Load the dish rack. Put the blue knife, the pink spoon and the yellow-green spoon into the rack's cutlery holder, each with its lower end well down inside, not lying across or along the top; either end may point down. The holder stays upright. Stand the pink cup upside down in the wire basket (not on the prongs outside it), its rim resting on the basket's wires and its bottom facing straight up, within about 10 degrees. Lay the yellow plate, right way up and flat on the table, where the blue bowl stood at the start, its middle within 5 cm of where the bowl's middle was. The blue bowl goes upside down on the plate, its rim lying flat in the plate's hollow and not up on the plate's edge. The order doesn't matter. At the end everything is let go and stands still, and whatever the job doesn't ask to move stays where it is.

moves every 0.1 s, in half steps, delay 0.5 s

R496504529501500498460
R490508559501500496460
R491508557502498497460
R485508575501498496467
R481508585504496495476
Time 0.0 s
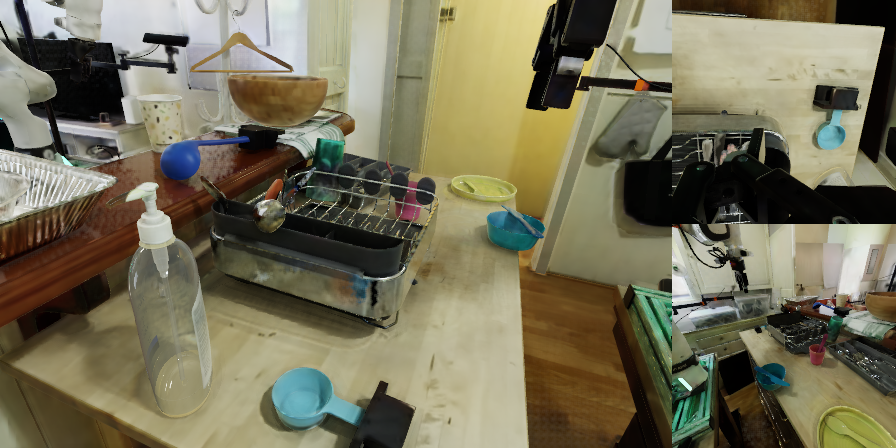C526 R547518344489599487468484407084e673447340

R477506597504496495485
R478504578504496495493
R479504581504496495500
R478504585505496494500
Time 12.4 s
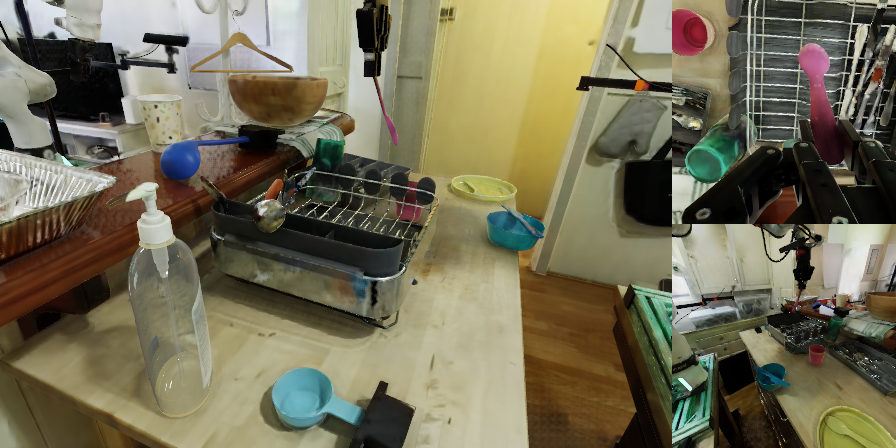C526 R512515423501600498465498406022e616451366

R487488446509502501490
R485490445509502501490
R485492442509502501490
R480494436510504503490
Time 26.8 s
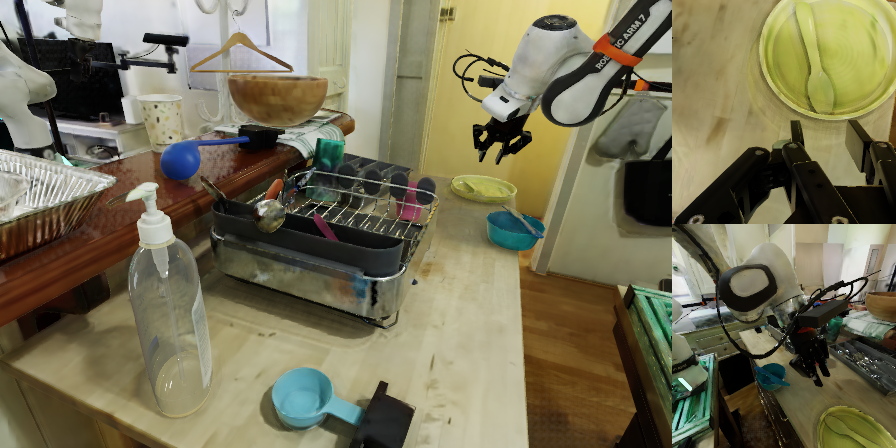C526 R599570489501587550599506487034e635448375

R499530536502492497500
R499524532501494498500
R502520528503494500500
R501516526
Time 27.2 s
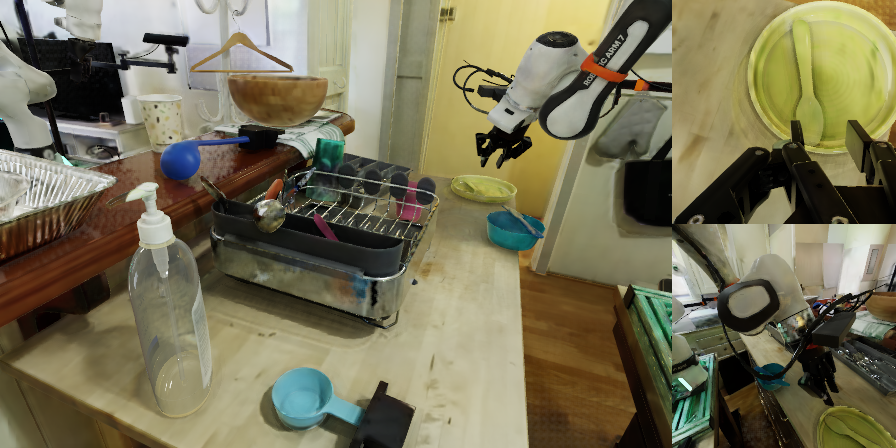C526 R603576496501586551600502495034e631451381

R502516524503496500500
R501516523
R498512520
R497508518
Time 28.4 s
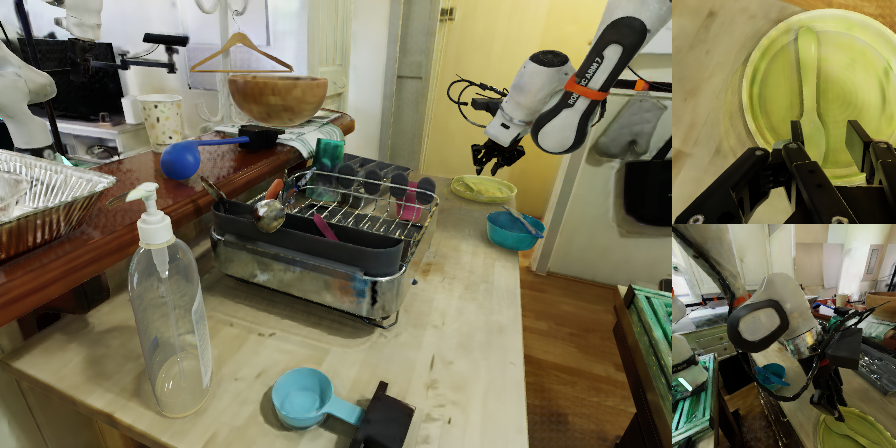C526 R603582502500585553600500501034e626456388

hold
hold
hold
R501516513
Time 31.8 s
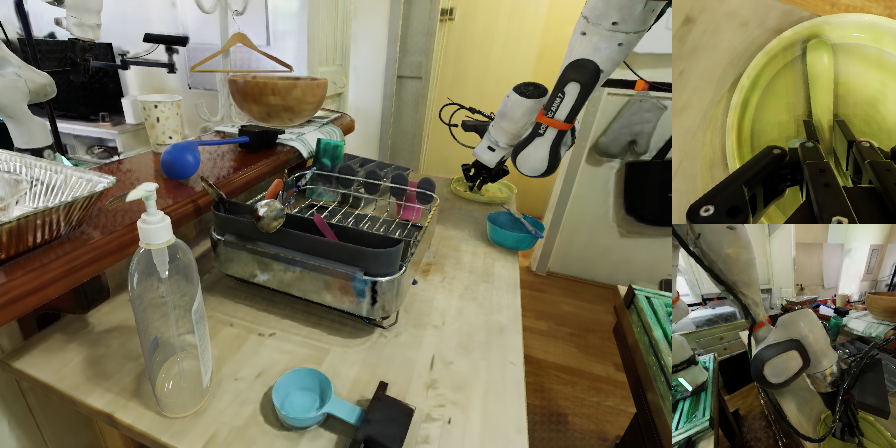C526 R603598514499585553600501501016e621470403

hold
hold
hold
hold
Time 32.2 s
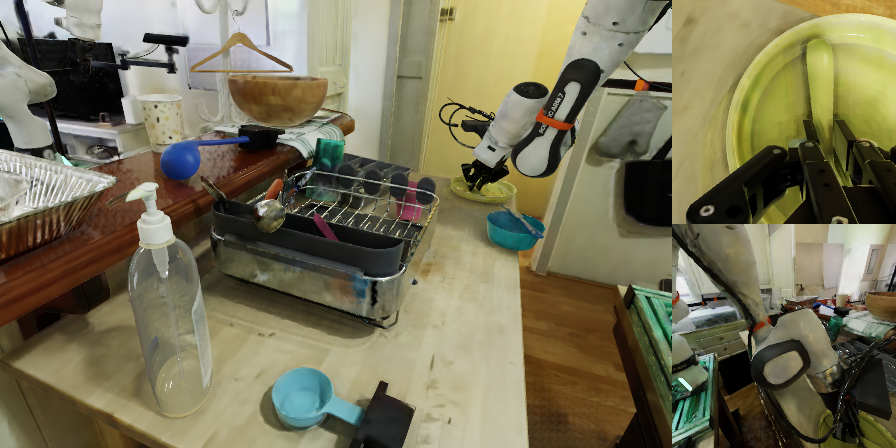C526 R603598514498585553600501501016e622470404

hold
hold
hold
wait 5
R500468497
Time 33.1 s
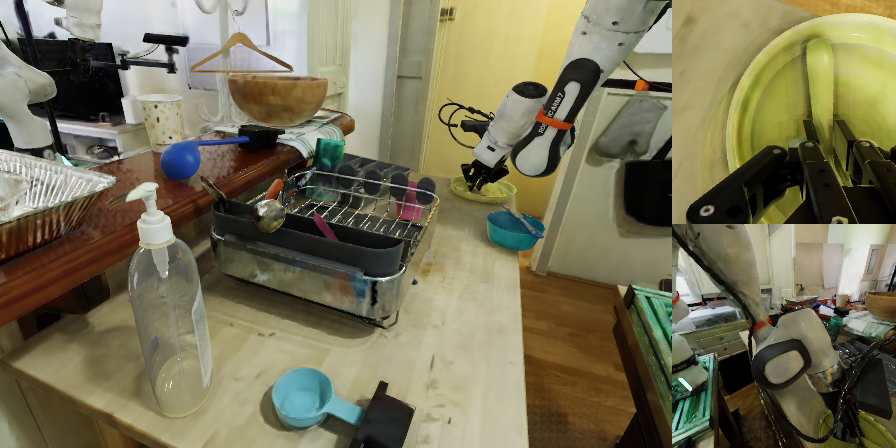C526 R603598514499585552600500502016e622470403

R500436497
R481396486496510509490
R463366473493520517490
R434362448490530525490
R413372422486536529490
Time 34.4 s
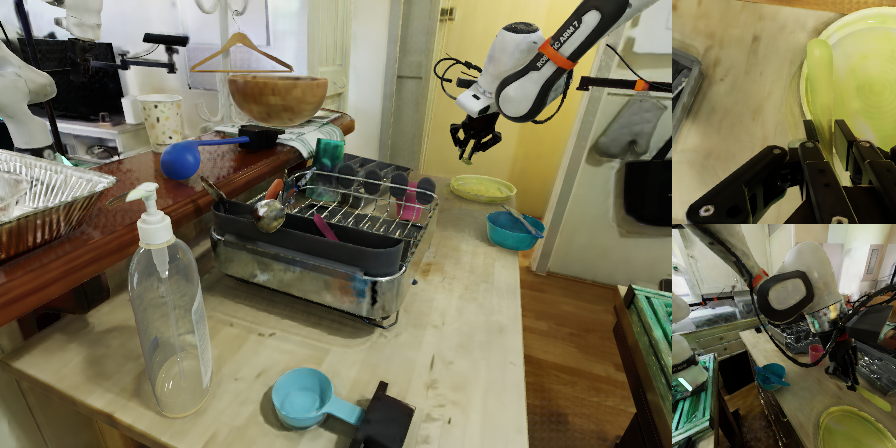C526 R587572503498590544597513479016e630454387

R445464443490522520490
R443464439490524520490
R439462434489526522490
R448468445492522519490
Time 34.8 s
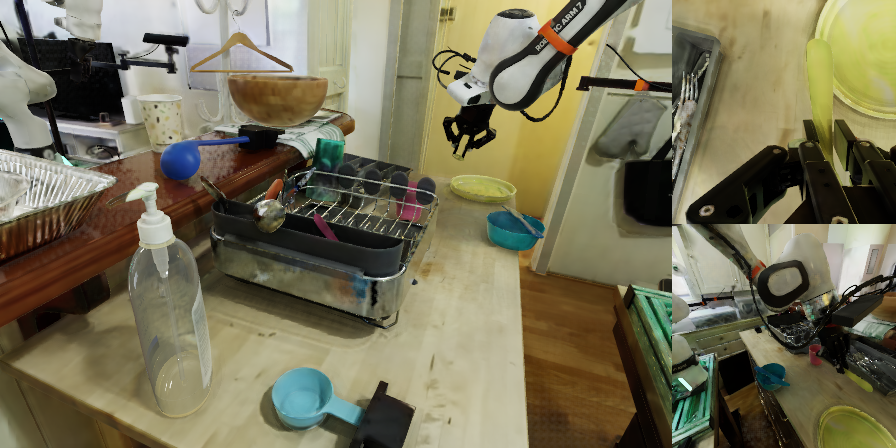C526 R578567494496592540592519467016e631451381

R445468443490522520490
R444468440489524522490
R438466433488526523490
R449470444490522520490
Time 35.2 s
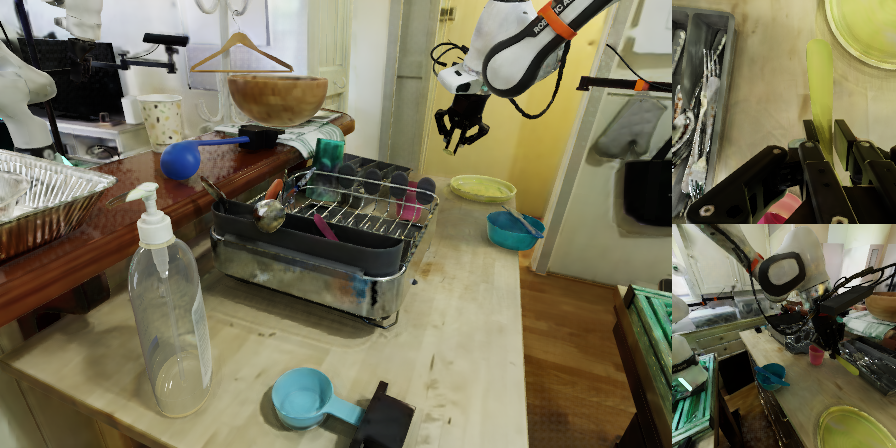C526 R570563486493593536587523456016e631449376

R447468440490522520490
R446468439490524520490
R439466431489526522490
R448470443490522520490
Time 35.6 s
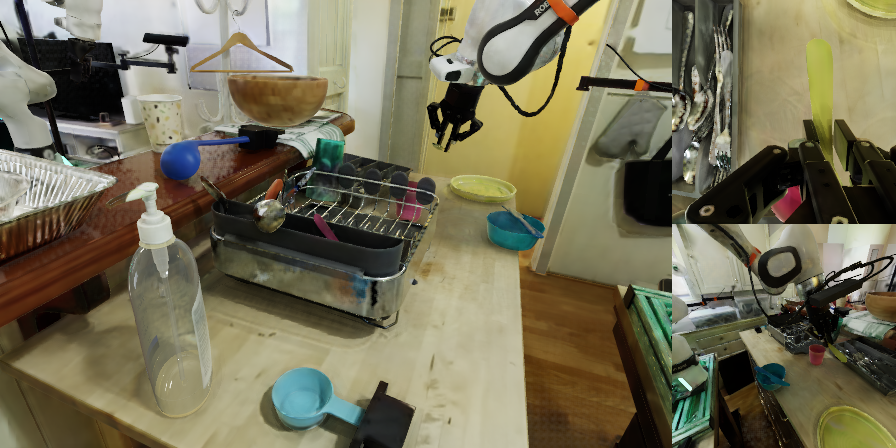C526 R562559478490594533580527446016e632448372

R447470440490522520490
R447468437489524522490
R441466431488526523490
R450470442490522520490
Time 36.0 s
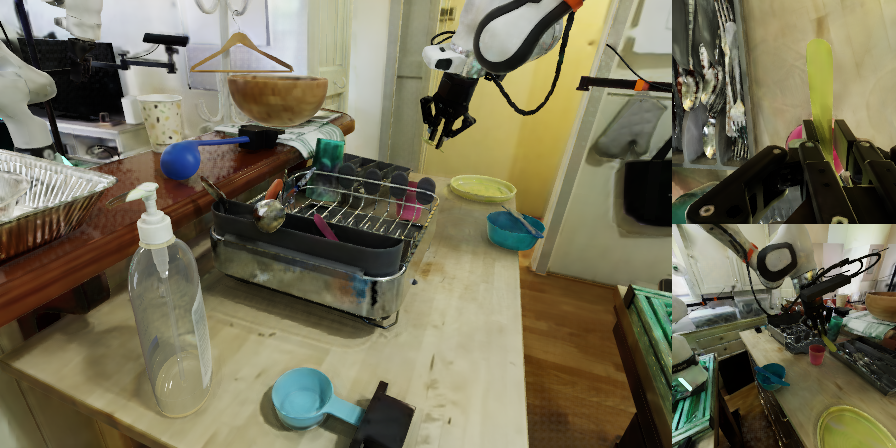C526 R554555469487594531572530437016e633446368

R450470439490522520490
R450470437488524521490
R444468427486526522490
R452472441489522519490
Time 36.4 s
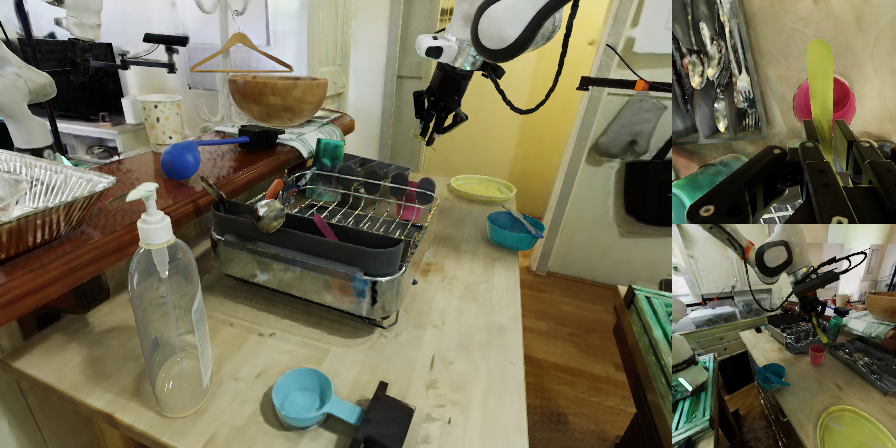C526 R547551460483594528563532429016e634445364

R451470438490522520490
R451468435489524522490
R444466427488526523490
R454472440489522522490
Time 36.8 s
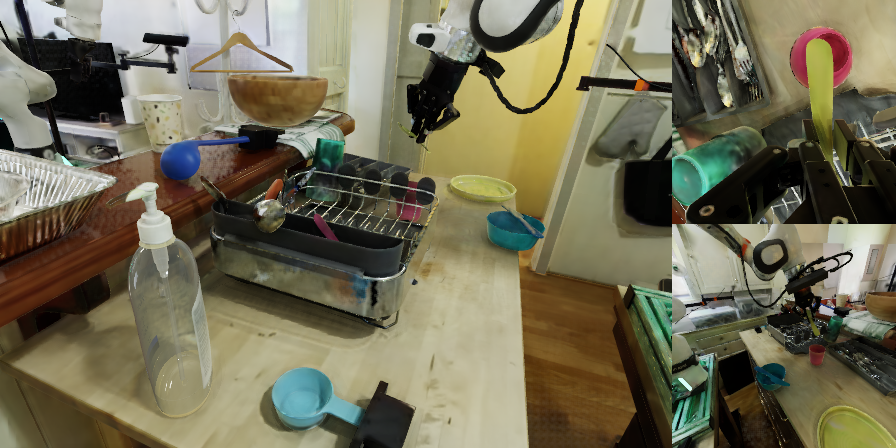C526 R540548451479594526553533422016e635445361

R452470436489522522490
R451470435489524522490
R445468429488526523490
R452472441489520522490
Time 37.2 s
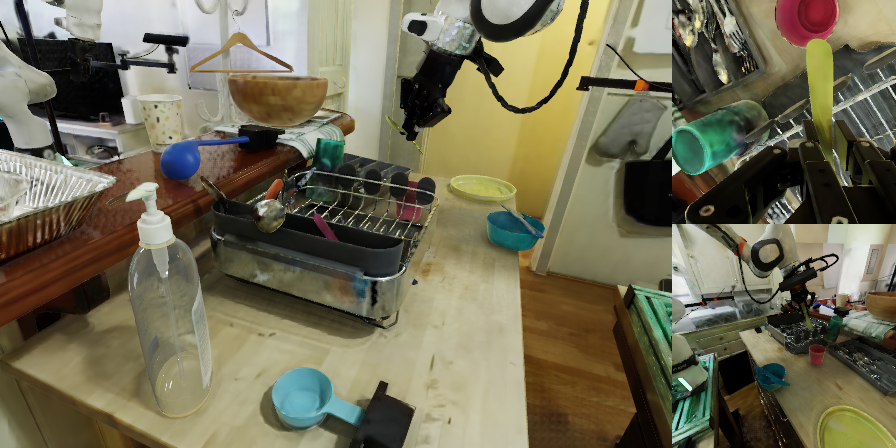C526 R533544442476594524542533415016e636444358

R451472438489522522490
R451470438488524523490
R444468430488526526490
R450472442490522525490
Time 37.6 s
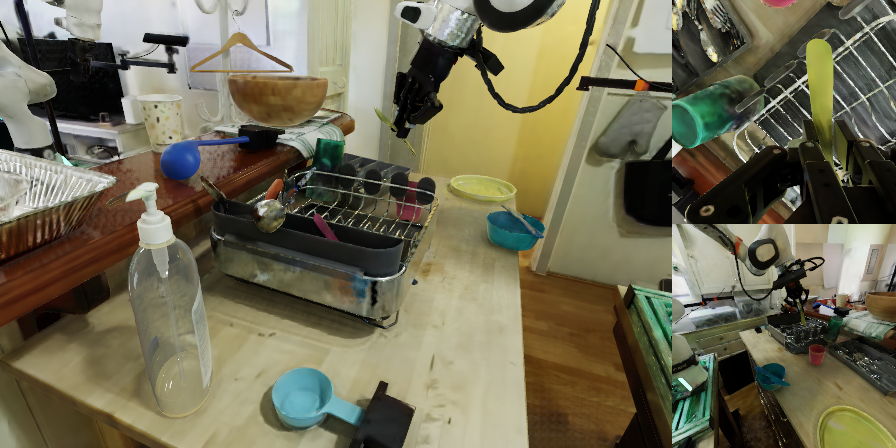C526 R526541432472593523531531410016e638444355

R450472439491522526490
R450470437490524525490
R445468429488526526490
R453472442490520525490
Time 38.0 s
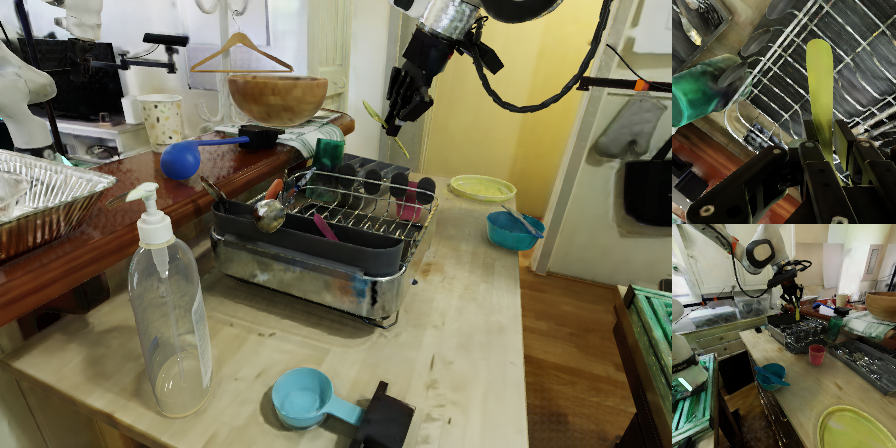C526 R520538422469592522519529406016e639443352

R453472439491522526490
R452472436491524526490
R449472427488526526490
R459474441491520523490
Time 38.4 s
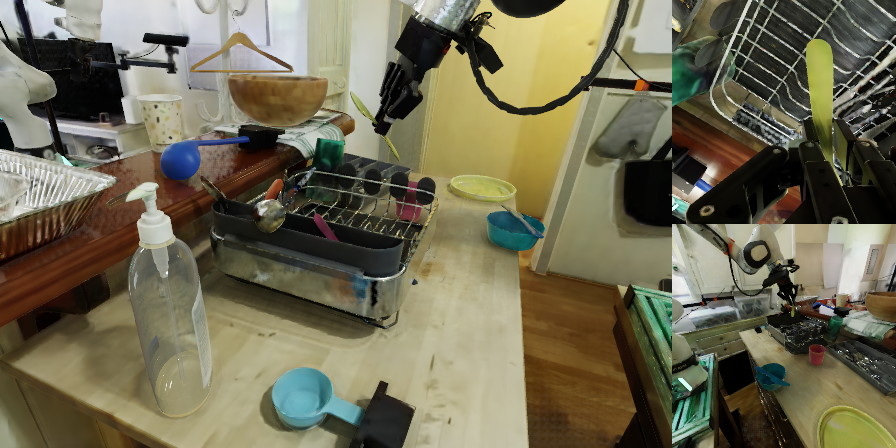C526 R514535411464591521507525404016e640443349

R459474441494520523490
R460474439492522524490
R455474428491526526490
R462478443494520523490
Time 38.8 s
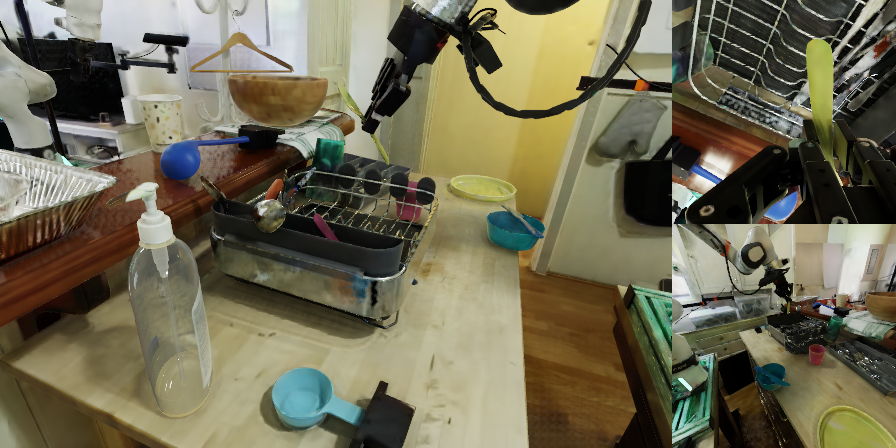C526 R509533402460589521497521402016e640443347

R464482440494520523490
R467484439492522524490
R466486434492524524490
R472486443494520523490
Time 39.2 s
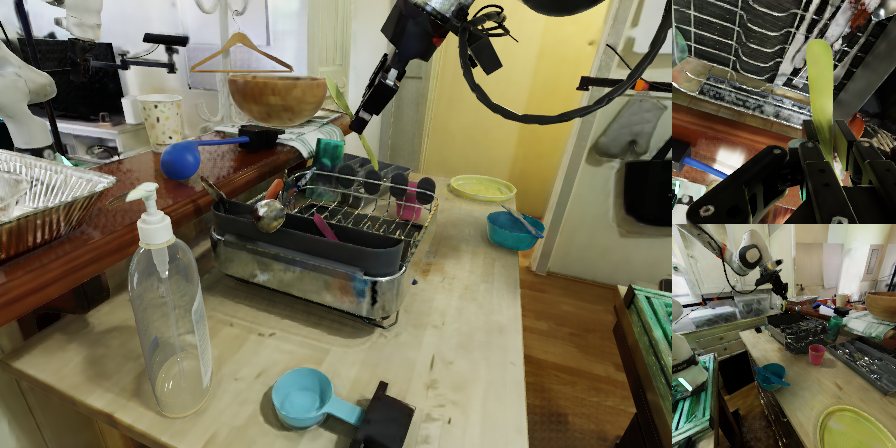C526 R503531389455587521483515403016e641443344

R480498456493518520490
R488506472493514520490
R493514483494512518490
R495514486496510516490
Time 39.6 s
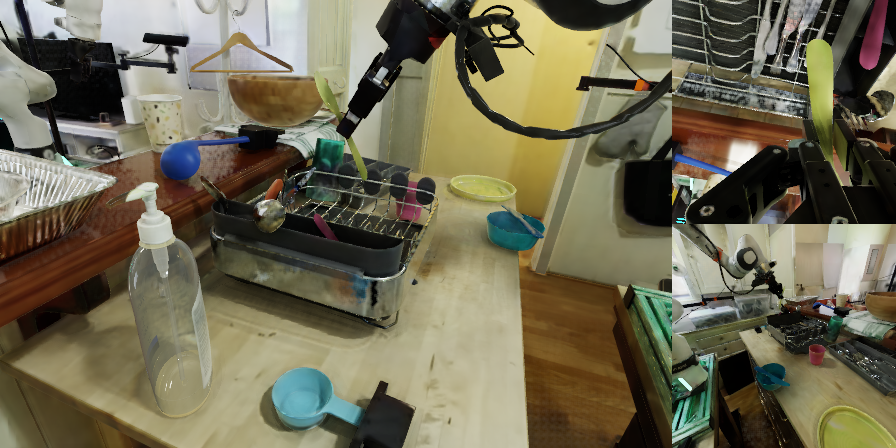C526 R499530378452585523473510404016e640443342

R494508488497508515490
R491502489497508515490
R490498490497506515490
R490496490497506515490
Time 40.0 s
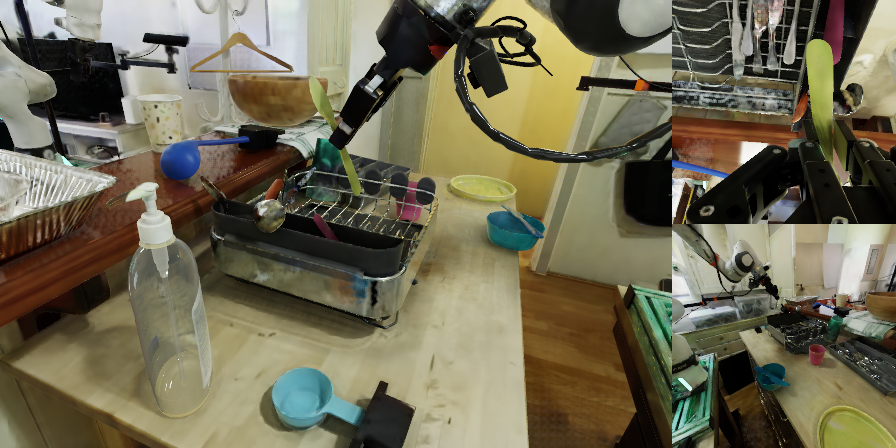C526 R498533371449583524465506407016e640443340

R491496491497504515490
R491494491498504513490
R491490496498502513490
R490484497499502512490
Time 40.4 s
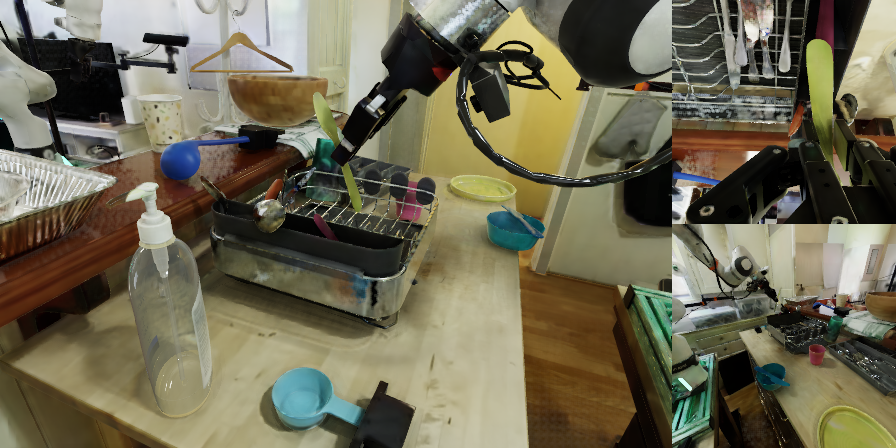C526 R499536368449582526461504408016e639444339

R487480501499500512490
R487480501499500512490
R487480501499500512490
R487480501499500512490
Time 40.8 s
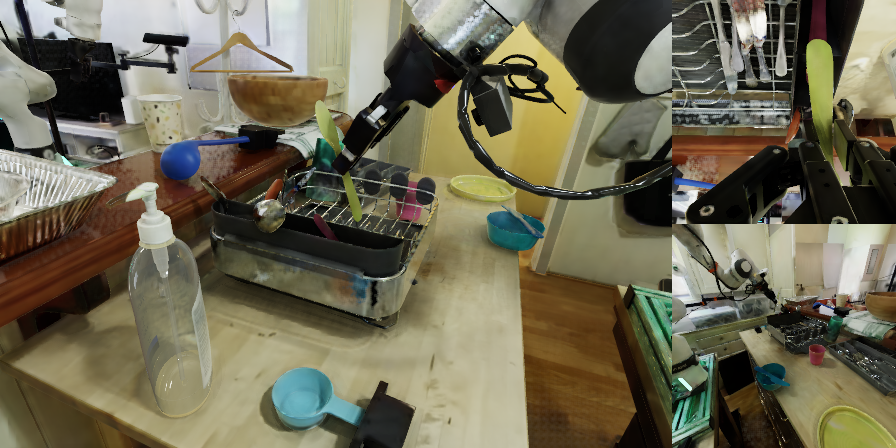C526 R500539367448581526459503409016e639444338

R490484500499500509490
R494490501
R497494500
hold
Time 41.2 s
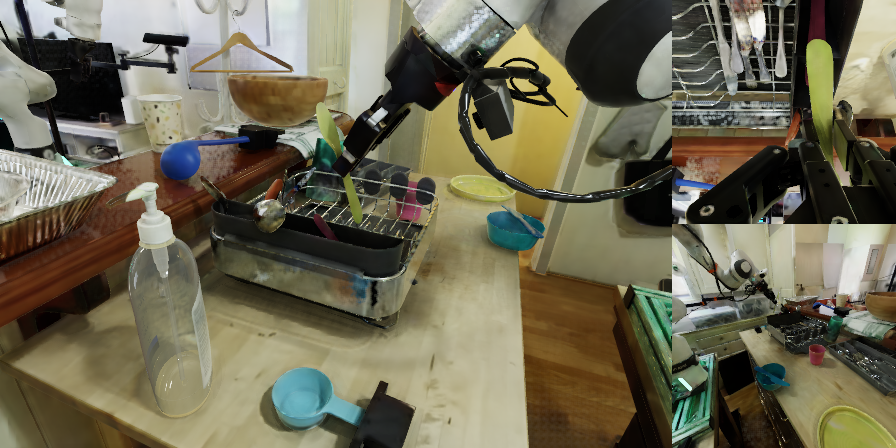C526 R499538367447581526458502409016e639444338

hold
hold
hold
R507520497
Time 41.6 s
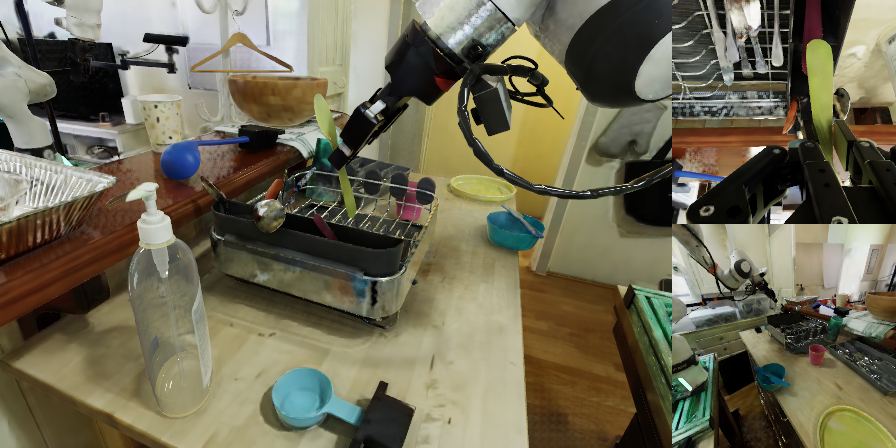C526 R498536367444579526459501409016e639444337

R514540495
R519558491
R523568489
R520566490
R515560489
R506540492
R503532492
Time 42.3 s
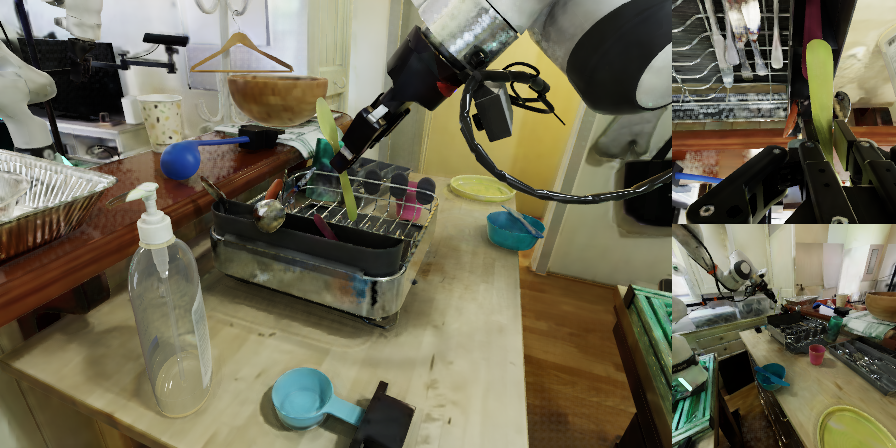C526 R499539367444579526458500409016e639444337

R499524492
R499522492
R499520492
R499518492
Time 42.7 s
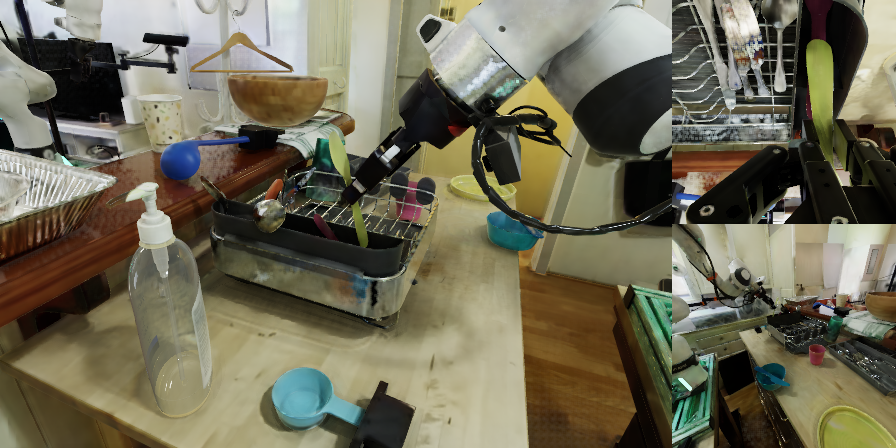C526 R504549365445579527458501409016e636445336

R497514490
R496512492
R496510492
R495502494
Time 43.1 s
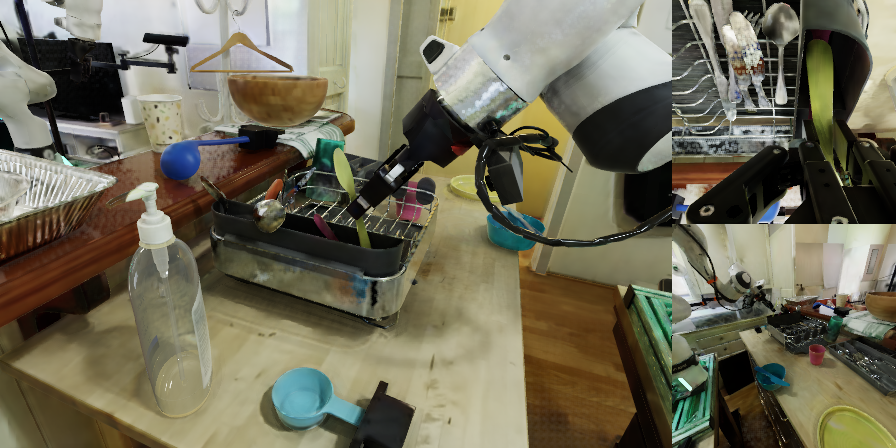C526 R505553365445579527458501409016e634445335

R494496495
R491490496
R490490497
R490488497
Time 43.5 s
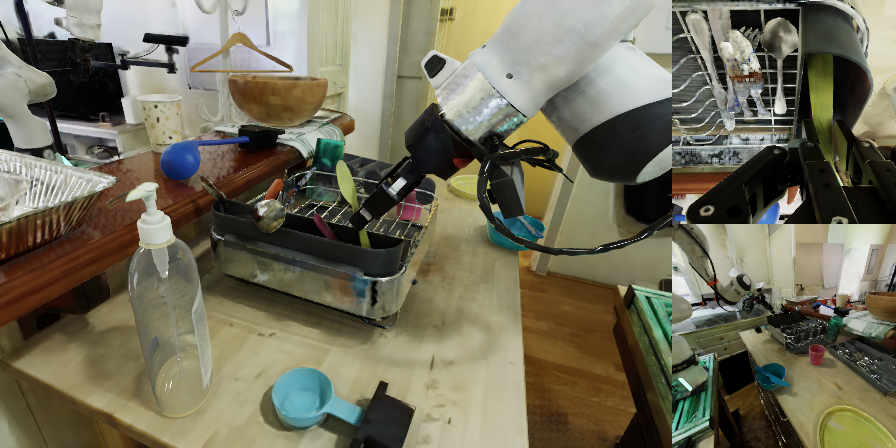C526 R506557364445580526458500409016e632445334

R490490497
R491490499
R493492500
R494494501
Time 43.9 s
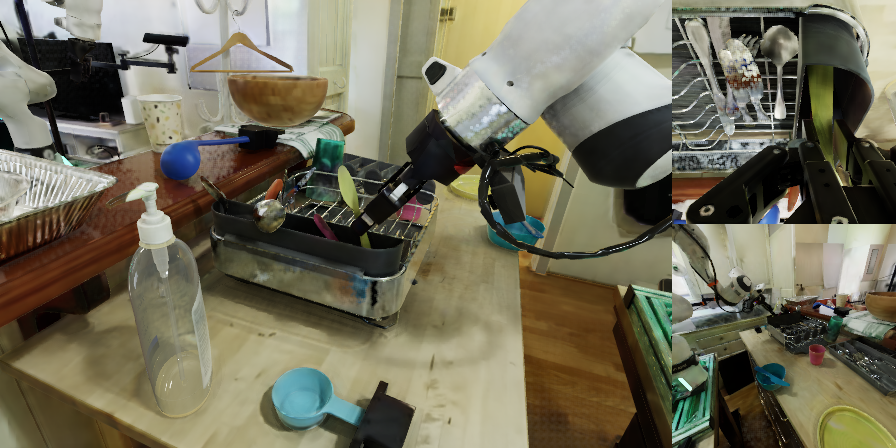C526 R506558364445580525458500409016e632446334

R497496500
hold
hold
hold
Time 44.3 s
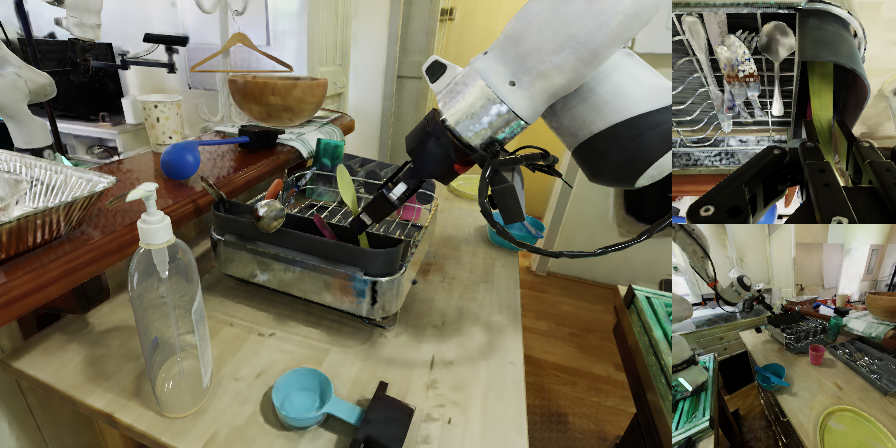C526 R505557364444579526458500409016e632446334

hold
R500502500498500499520
R500502500498500499520
R500502500498500499520
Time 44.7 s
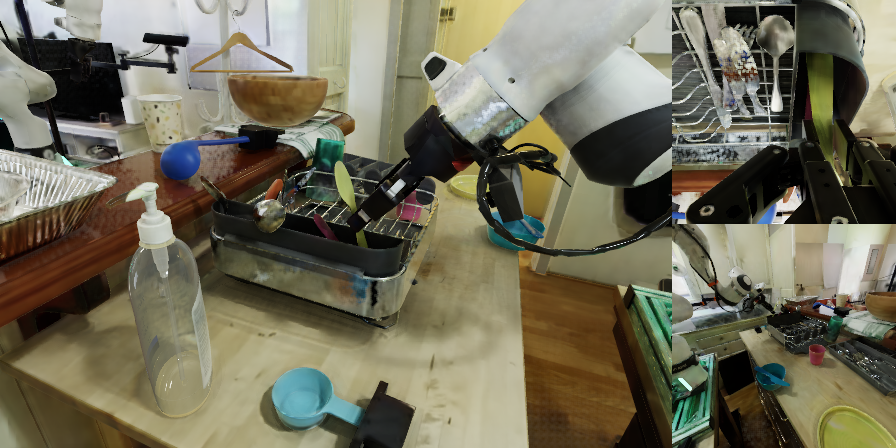C526 R505556364444579526459500409016e632446333

R500502500498500499511
hold
hold
hold
hold
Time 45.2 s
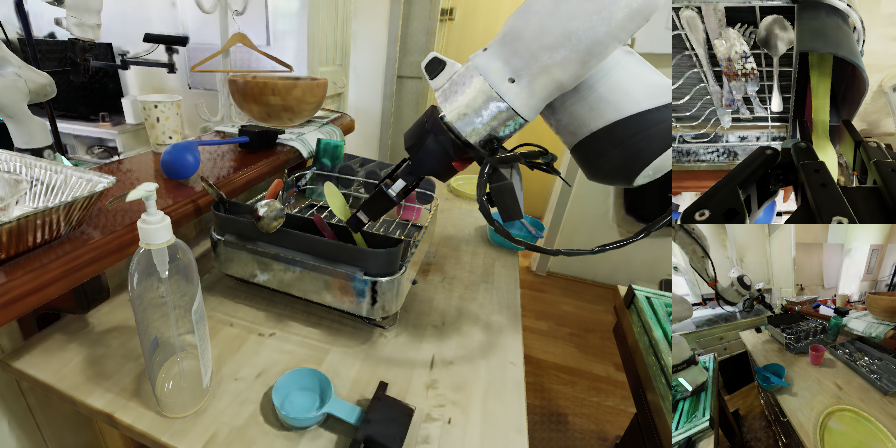C526 R505556364444579526459500409032e632446334

hold
hold
hold
hold
hold
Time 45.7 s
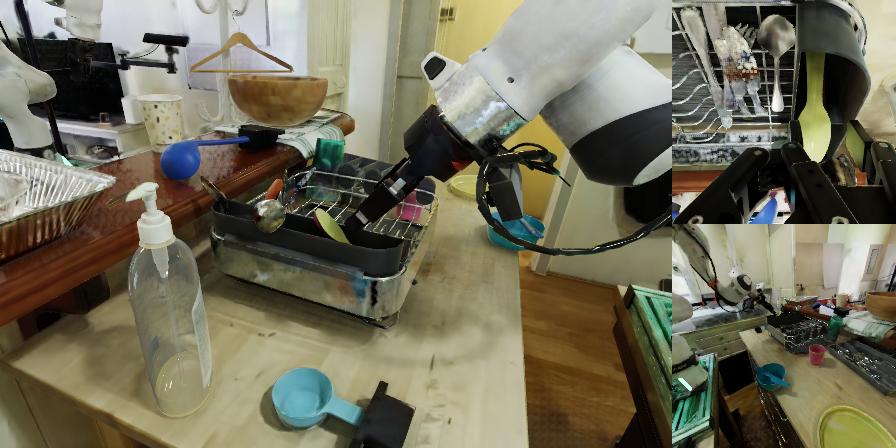C526 R505556364444579526458500409035e632446334

hold
hold
hold
R514480495
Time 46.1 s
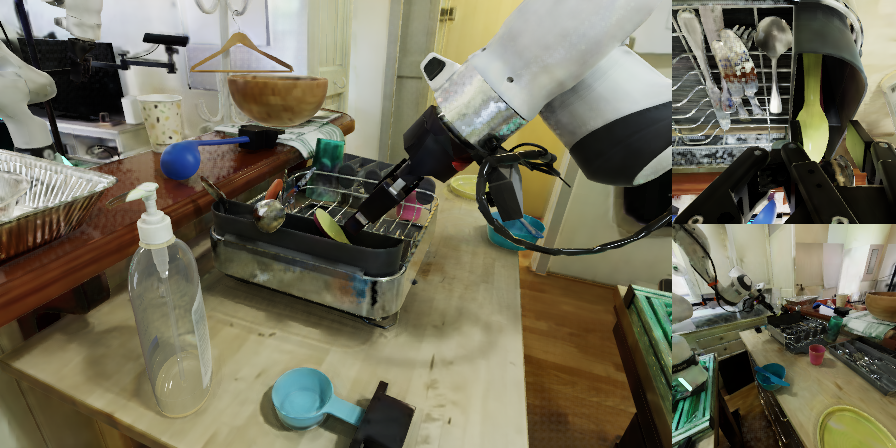C526 R505557364444579525458499409035e632446335

R527462490
R541448488498504499500
R545456486494506498500
R559446490491510496500
R569448518487514493500
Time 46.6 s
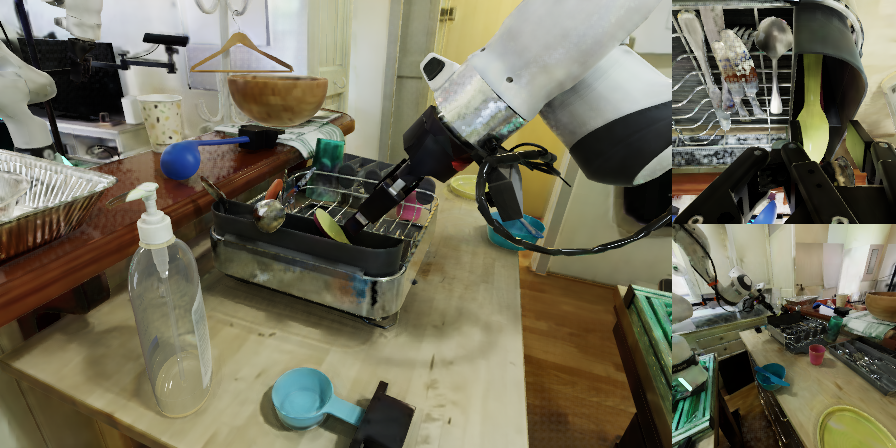C526 R505556364444579525458500409035e633445335

R576450545484518491500
R579458562483520490500
R578472573481522489500
R577484575480522490500
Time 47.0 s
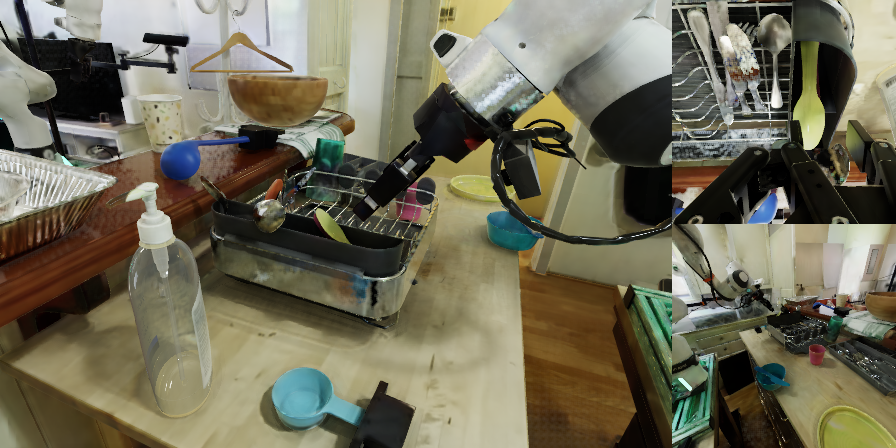C526 R509550362446581524457498410035e641444337

R572492574480522490500
R556496553483516493500
R554498551483514493500
R556500553481516492500
